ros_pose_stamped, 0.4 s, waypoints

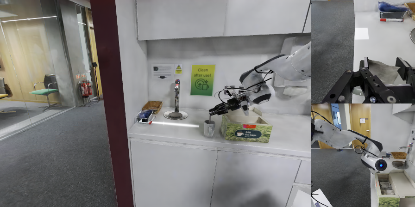R 630 -189 172, 72 52 -46, 59 -81 1, 53. Camera 143 636 535, 75 -58 -31, -62 -78 -2
pose: {position: {x: 0.6300, y: -0.1892, z: 0.1716}, orientation: {x: -0.813, y: -0.267, z: -0.493, w: 0.158}}
gripper: {position: 0.0527}

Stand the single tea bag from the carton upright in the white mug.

pose: {position: {x: 0.6300, y: -0.1892, z: 0.1636}, orientation: {x: -0.815, y: -0.265, z: -0.492, w: 0.155}}
gripper: {position: 0.0144}
